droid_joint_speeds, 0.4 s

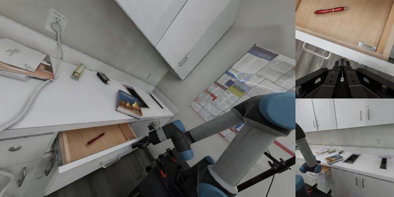R joints -175 -76 152 -185 -73 -9, 352 242 -56, 29 33 -90, 33 -91 -23, 1. Camera 238 690 356, 46 -84 -29, -59 -54 60

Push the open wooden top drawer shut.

[-0.04, 0.61, -0.24, -1.12, 0.02, -0.20, 1.00]
